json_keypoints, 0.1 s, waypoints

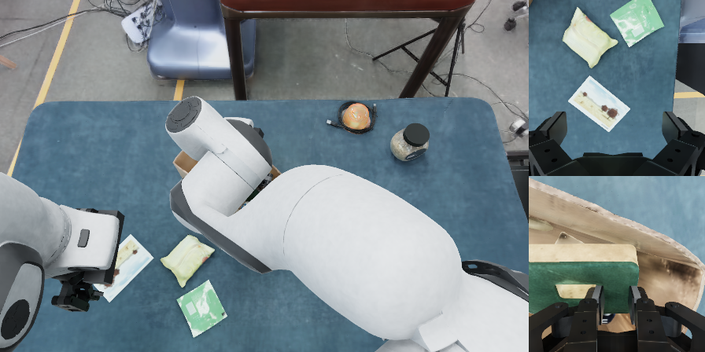R 535 0 121, 0 -32 -95, -27 -91 31, 21. L 324 250 296, -3 2 -100, -100 0 3, 85. Camera 247 -25 866, 39 1 -92, 1 -100 0
{"right": {"points": [535.0, 39.0, 234.5, 540.4, 19.1, 114.5, 529.2, -18.3, 127.2]}, "left": {"points": [327.7, 247.7, 415.6, 271.9, 249.7, 297.2, 376.8, 250.0, 294.2]}}

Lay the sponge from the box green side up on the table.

{"right": {"points": [536.8, 44.8, 267.2, 540.2, 22.2, 147.9, 530.0, -11.7, 159.9]}}
